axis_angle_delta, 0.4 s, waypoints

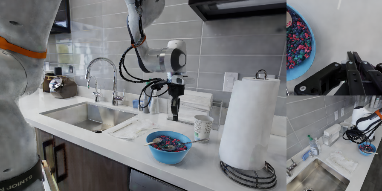R 606 34 106, 4 -3 -100, 84 54 1, 5. Camera 20 -437 370, 62 76 -21, 78 -63 3

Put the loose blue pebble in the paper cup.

position: 6.0 -5.8 4.6; rotation: -0.22 -0.03 0.98 6.0; gripper: 0.0
